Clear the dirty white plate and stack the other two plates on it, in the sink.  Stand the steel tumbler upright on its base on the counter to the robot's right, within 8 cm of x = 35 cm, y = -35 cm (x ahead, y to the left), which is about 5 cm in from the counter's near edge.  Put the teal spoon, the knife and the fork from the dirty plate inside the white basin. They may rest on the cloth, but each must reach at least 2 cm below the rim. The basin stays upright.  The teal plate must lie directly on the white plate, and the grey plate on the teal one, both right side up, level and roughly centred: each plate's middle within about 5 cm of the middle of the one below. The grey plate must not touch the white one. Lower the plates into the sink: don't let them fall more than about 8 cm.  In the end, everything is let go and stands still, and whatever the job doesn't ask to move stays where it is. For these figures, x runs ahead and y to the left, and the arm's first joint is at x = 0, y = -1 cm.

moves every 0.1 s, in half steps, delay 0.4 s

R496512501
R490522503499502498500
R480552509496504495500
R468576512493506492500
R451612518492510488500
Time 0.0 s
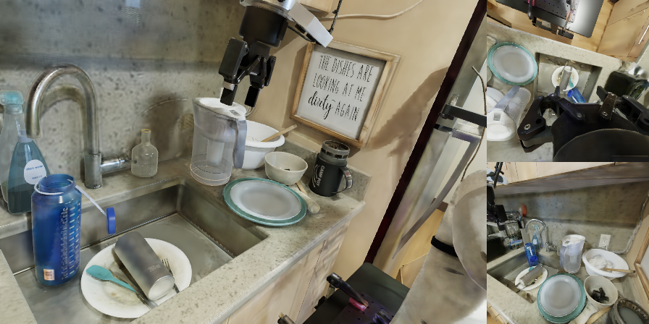C524 R502536387487599490451484414088e611466326

R439638519489514485500
R429658522486516483500
R424666524486516481500
R422668525486516481500
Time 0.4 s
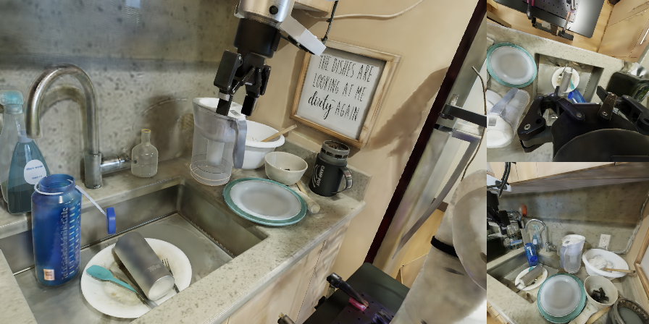C524 R501543388489599488450484415088e607465329

R417664529486516481500
R413662530484518482500
R411662530483518480500
R411664530483518480500
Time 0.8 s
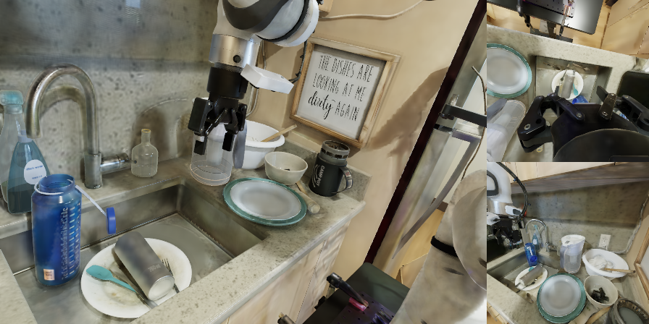C524 R493566390497599483443484419088e591464338

R409666531483518478500
R409666531486516483500
R409666531489514487500
R417654529491512490500
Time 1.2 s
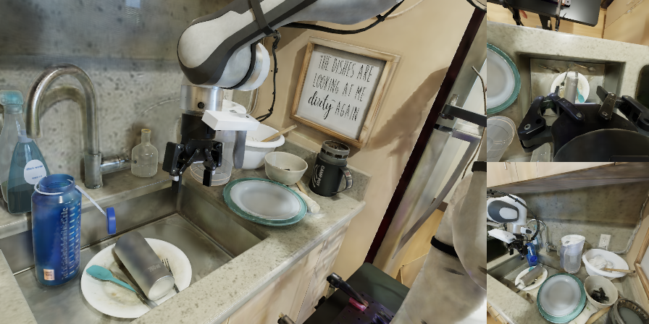C524 R485591393505597476436485424088e571470351

R422640525494510494500
R431616522494508495500
R439594519497508497500
R450566516497506499500
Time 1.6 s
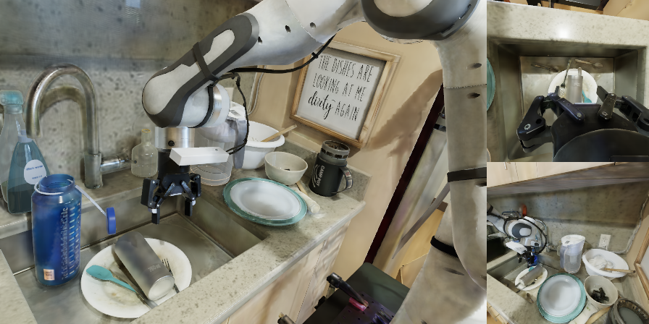C524 R475615397512594469431486429088e551484363

R458546513498506501500
R467522508
R475508506
R480500502
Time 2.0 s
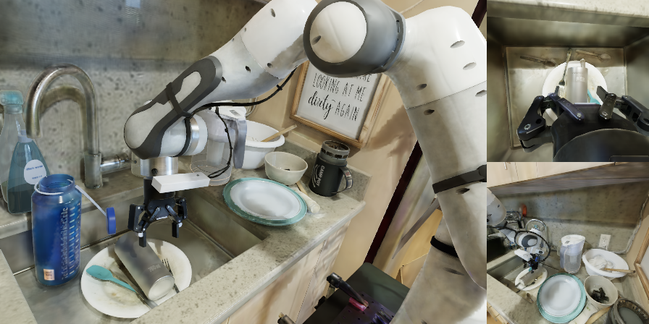C524 R469634399515593467429487431088e540498370

R484496501
R487496500
R491498499
R496500499
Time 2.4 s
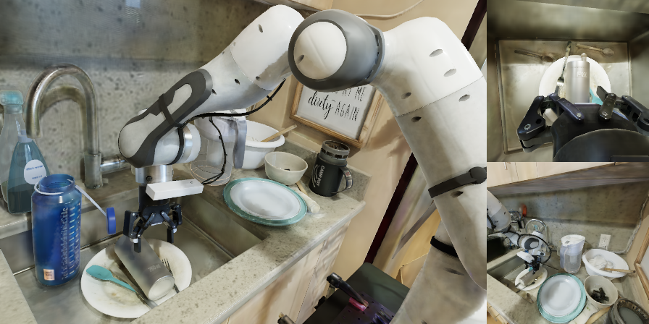C524 R466639401515593467428487431088e537503372

hold
hold
hold
hold
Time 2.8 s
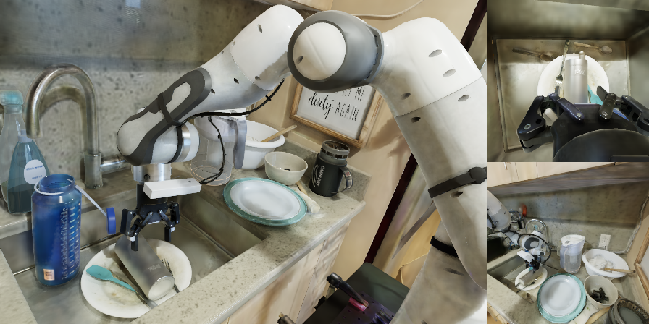C524 R464638401513593467427486433088e537503372

R502496499
R502496499
R502496499
hold
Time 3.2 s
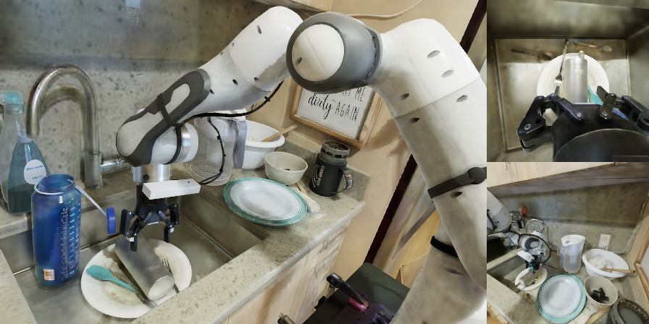C524 R464638401513593466427486433088e537504372

hold
hold
R499510498
R497522497
R494544494
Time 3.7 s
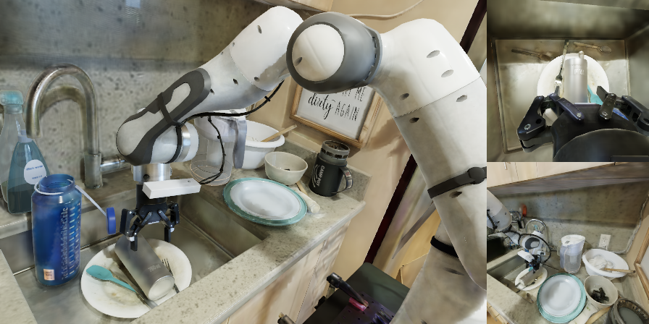C524 R464638401513593466427486433088e537504372

R489562493
R486572494
R482574497
R481572500
R482568502
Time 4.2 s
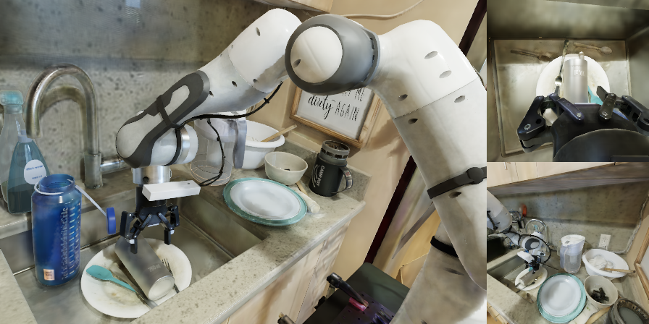C524 R464640400514593465427486433088e536505373

R482558504
R482550504
R483534505
R485522507
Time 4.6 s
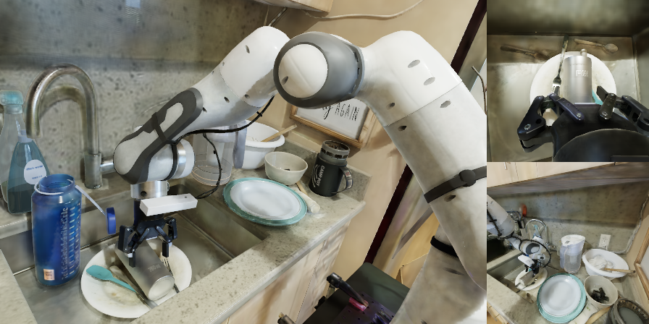C524 R464650398515592464427486433088e533511374

R487512506
R487508506
R489508506
R491508505
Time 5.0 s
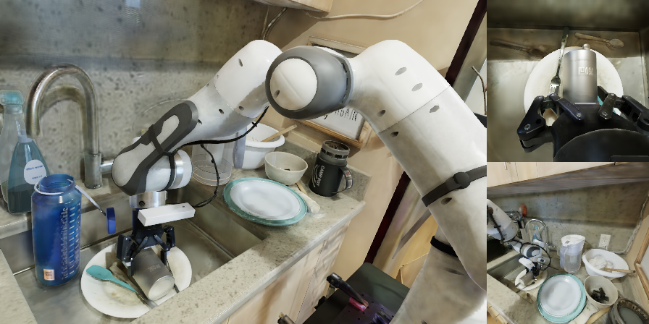C524 R463655397515592464427486433088e532516375

R495508504
R497508503
R501506502502500499460
R503502503502500499460
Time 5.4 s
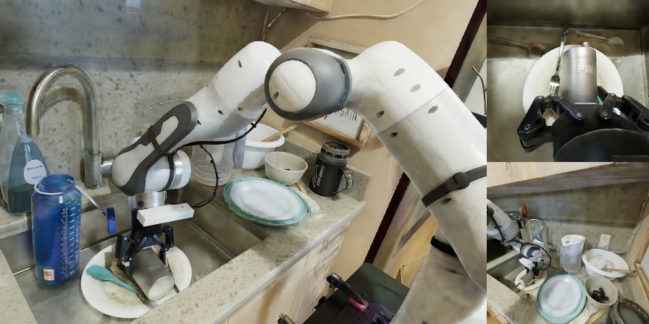C524 R462656398514592464427486433088e531516375

R503500503502500499460
R501498502500500500460
R501498502500500500460
R503498501500500500460
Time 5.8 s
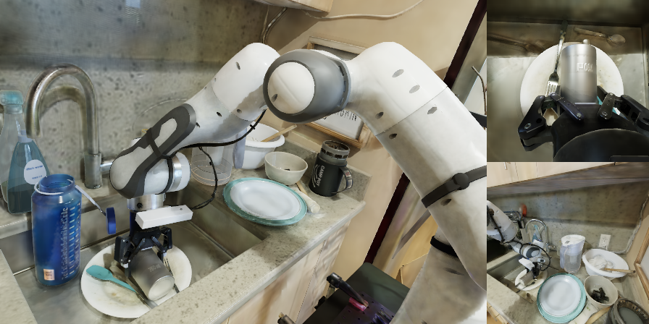C524 R461657398513593466427486433081e531517375

hold
hold
hold
hold
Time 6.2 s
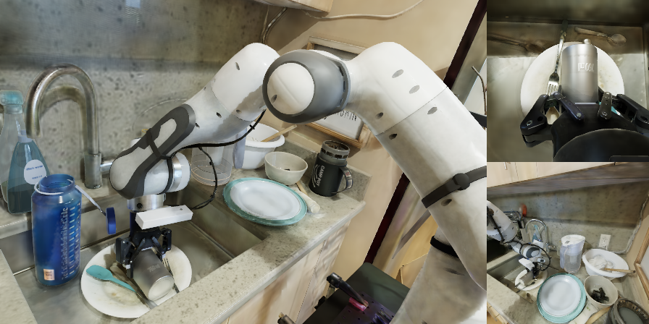C524 R461657398513593466427486433076e531517374

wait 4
R503486503
R506474505
R517448507
R526422510
R548386512
R567360512
R588340512503504497490
R605332513511512496490
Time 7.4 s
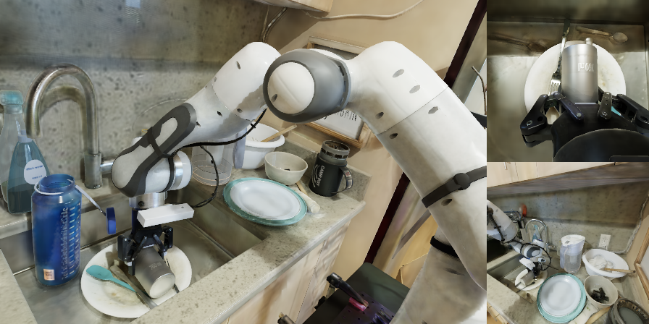C524 R462656400513593467426487434076e532515374

R619326512523520495490
R631322511535528491490
R638326513544532492490
R642330512546534494490
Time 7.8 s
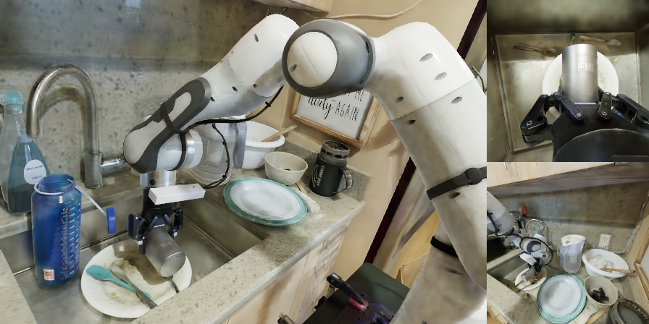C524 R468641406512594469425488435076e538503372

R650346517549536495490
R657360526549536495490
R665382538557542494490
R668398547564548496490
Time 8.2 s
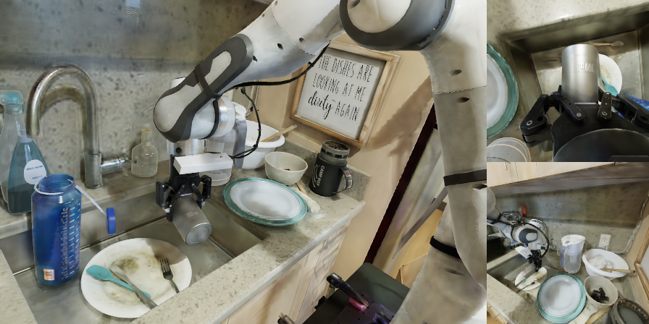C524 R483618413512598483417501445076e552484363

R671418555566550498490
R669432557567548500490
R670444566567548500490
R668448573567548500490
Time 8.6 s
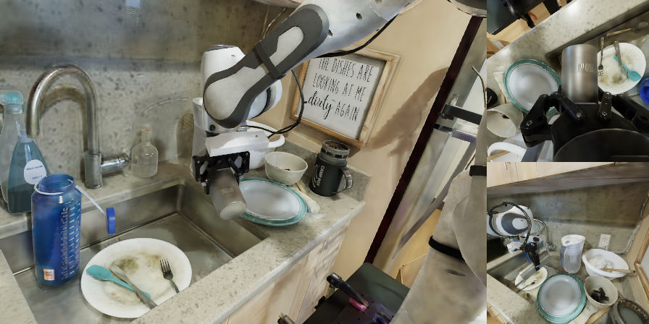C524 R509597423517598511407520469076e574469352

R668450579567546500490
R665450582569546499490
R665448584568546497490
R666446586570546495490
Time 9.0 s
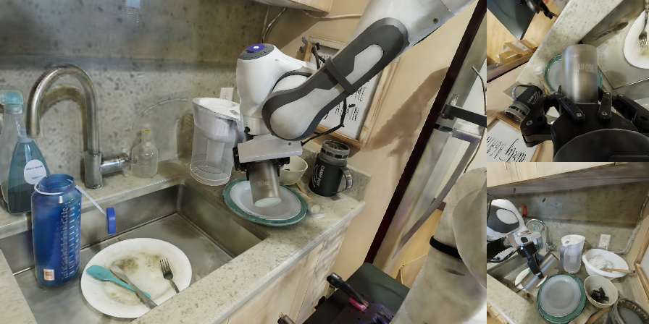C524 R532591433526590534404528497076e589465346

R667444590571548492490
R666444592573548492490
R652464590569546493490
R637486589565544492490
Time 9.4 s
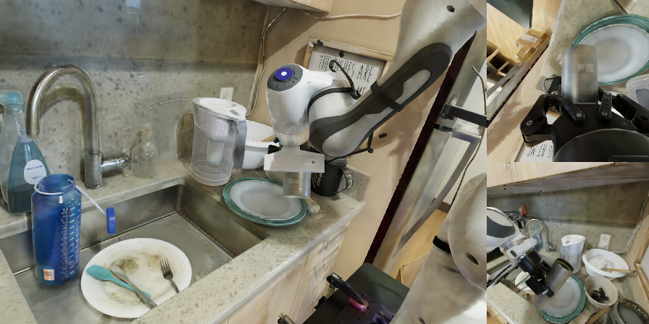C524 R557587445538576553408525530076e596464343

R606528577552532492490
R580558573539522492490
R550572566529514493490
R533572559523510493490
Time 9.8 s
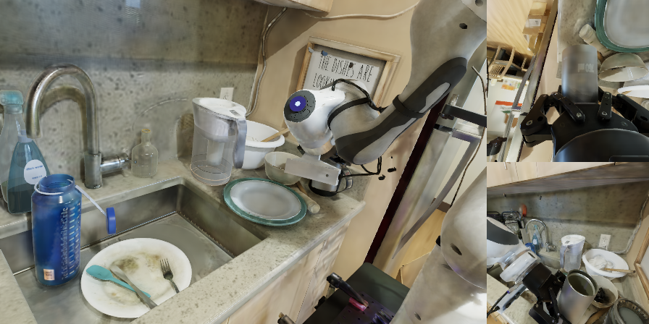C524 R583582456555555563420513559076e595465345

R517554553518506492490
R509536548517502493490
R501514542513500494490
R496496535511498494490
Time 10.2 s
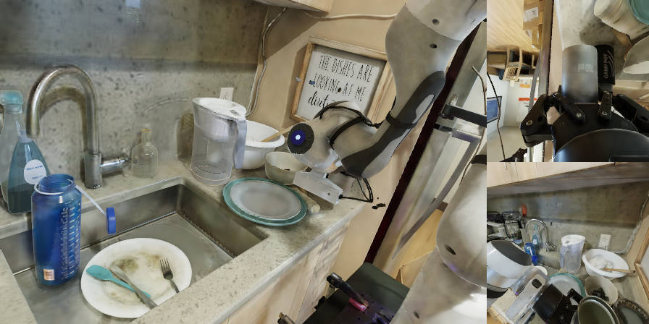C524 R597591462565543562430503571076e587467357

R495486531509496495490
R494480527507496496490
R493480525507496496490
R495480523507496496490
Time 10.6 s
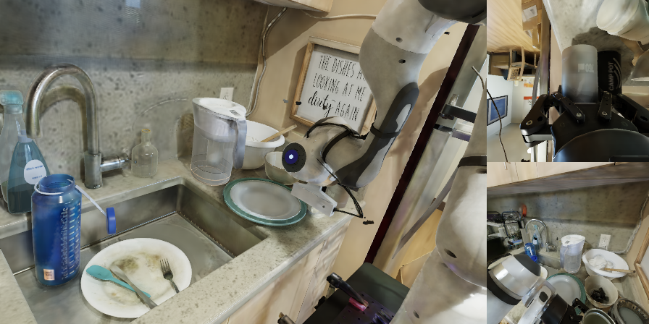C524 R599599464568540562432501574076e579472366

R495484518505496496490
R495492512
R497498505
hold
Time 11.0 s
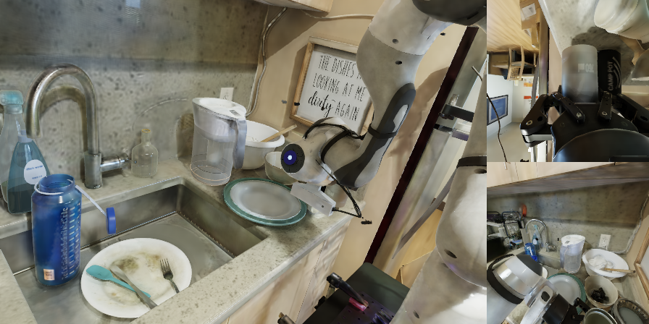C524 R599598467568538563432501573076e578472367

hold
hold
hold
hold
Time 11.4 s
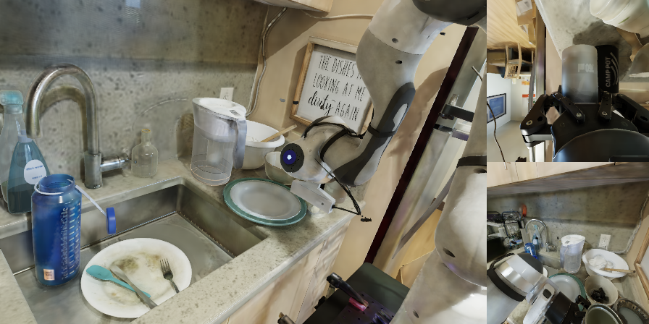C524 R598597468568536564431500572076e578472367

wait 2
R500508500
R501516502
R501526502
R501534502
R501534502
R499532503
R499526503
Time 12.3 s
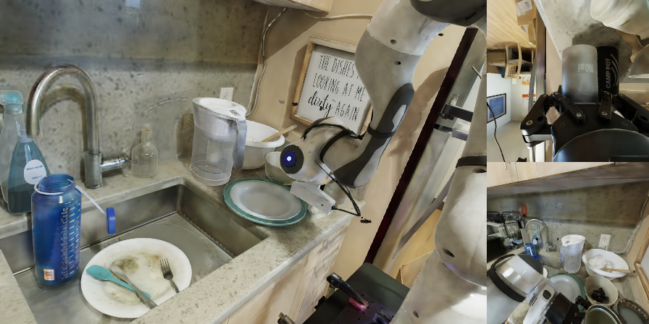C524 R599598468568536564431500573076e578473368

R499522504
R499516503
R499510503
R499506503
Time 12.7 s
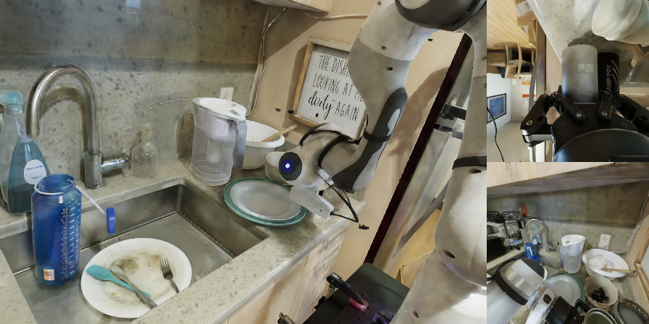C524 R599602468568536564431500573076e575475371

hold
hold
hold
R499502498499500503514
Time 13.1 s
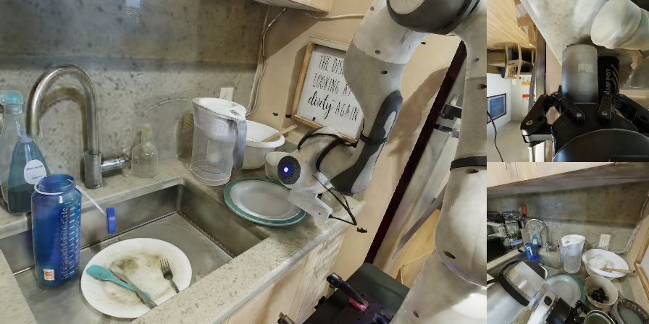C524 R599604468568536564431501573076e574476372

R499502498499500503512
R499502498499500503512
R499504498499500503505
R499504496
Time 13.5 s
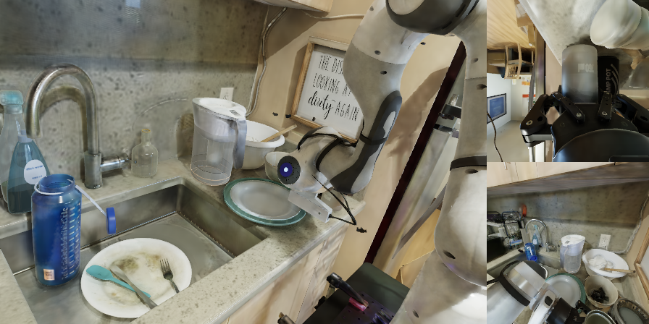C524 R599604468568536564431500573076e574477373

R498504494
R501504496
R501502496
R501502496
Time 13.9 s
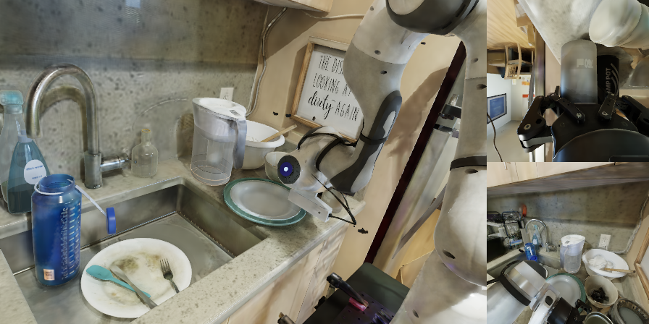C524 R599604469568536564431500573088e574477373

R501500496
R501500496
R501500497
R501500497
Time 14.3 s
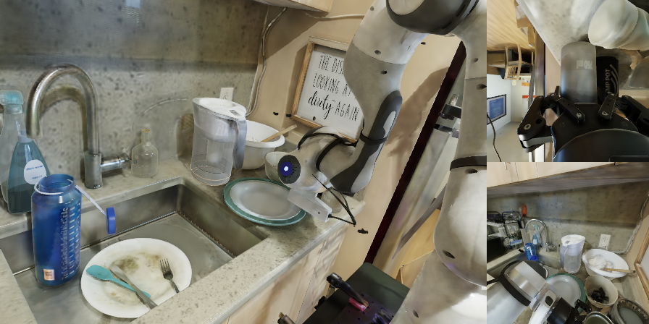C524 R598604469567537564431500573088e574476373

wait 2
R493494490
R484490484
R475484474
R466478467
R461470458
R458460453
R447442439500502494500
R435426428500502494500
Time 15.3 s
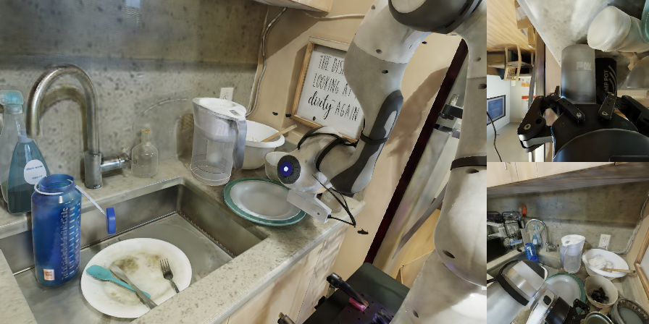C524 R597604467567538564431500572088e574476371

R416424415496498493460
R401426408491492492460
R381444397474474491460
R367460393460458492460
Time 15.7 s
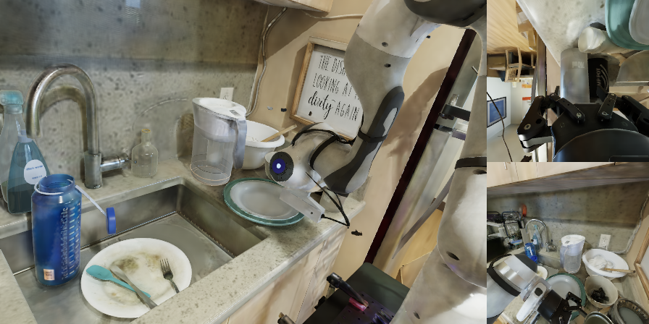C524 R589601461566538565431498572088e575473366

R355476389449448491467
R349488387445444492477
R343494388444442495486
R341498389444442495500
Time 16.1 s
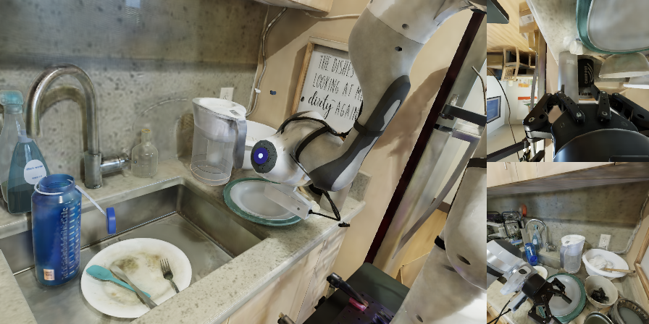C524 R572593449561542567425502566060e579468355

R340502391443442493500
R338504392445442492500
R335506395445440492500
R329508397446440494500
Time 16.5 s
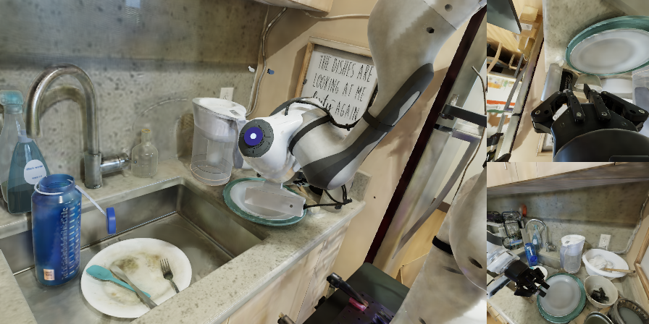C524 R548592434542559569410517540032e586465345

R327510400446440494500
R326512400445440492500
R322520401445438492500
R319526400444438490500
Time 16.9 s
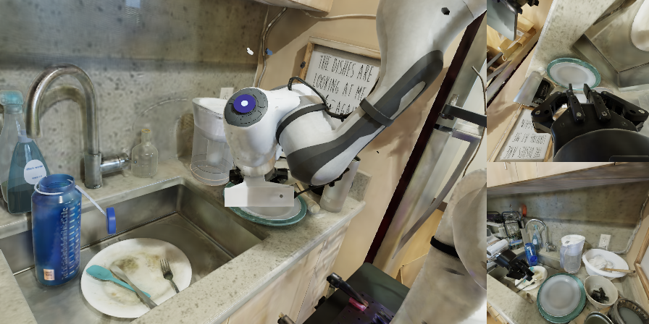C524 R524593417523576560403525506032e589464340

R320546404441434492500
R325562405438430490500
R342598418447440492500
R360626429456450493500
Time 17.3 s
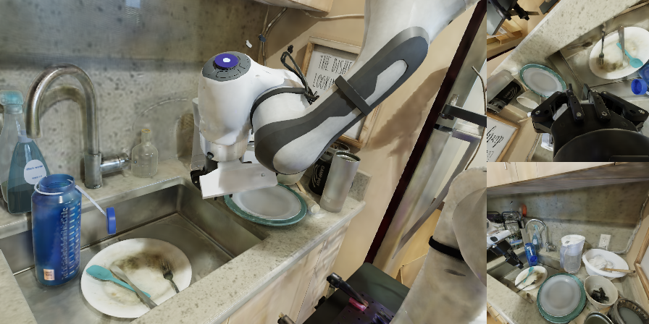C524 R499592401507590542407521470032e585465341

R395664447468464493500
R425688461475474493500
R453690477481482493500
R469682487484486495500
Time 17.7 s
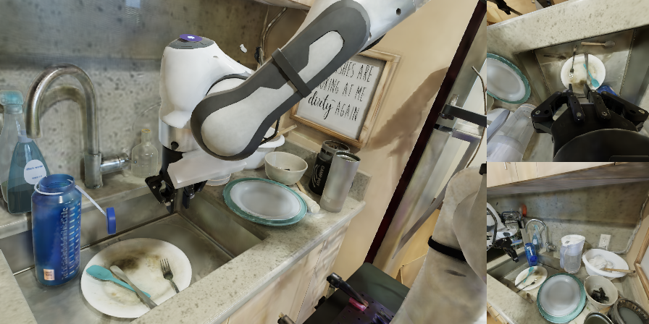C524 R477597388499599517422510439032e572469345

R477654493486488496500
R481630492486490496500
R482598491489492497500
R484574490491494497500
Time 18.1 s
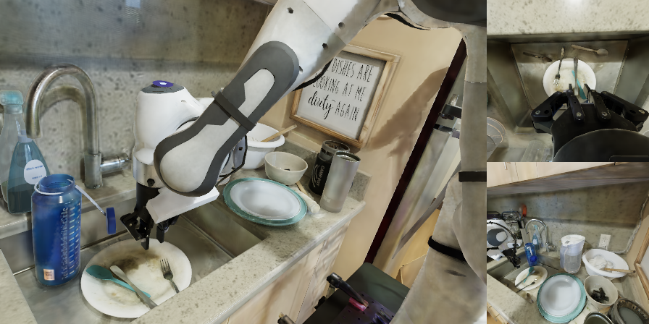C524 R468620383499600507431504428032e554478353

R486550488493496498500
R488534487495498497500
R489524487495498497500
R492520488495498497500
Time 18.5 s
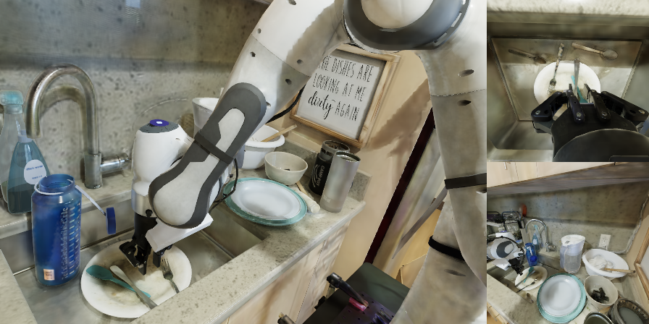C524 R467637383499600503434501425032e544487358

R494520487495498497500
R496522487494498495500
R496520489494498495500
R498516492
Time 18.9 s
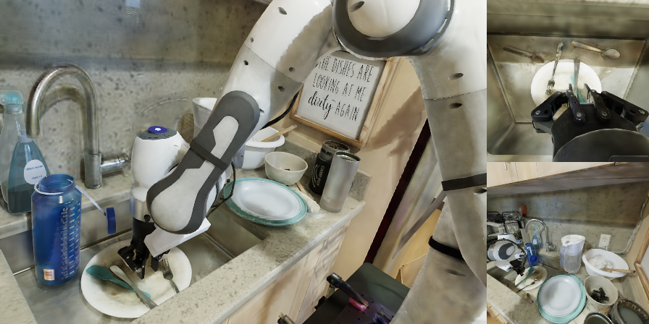C524 R466639383499600502434501425032e542489360

R501508496
hold
R502496499
R503494501
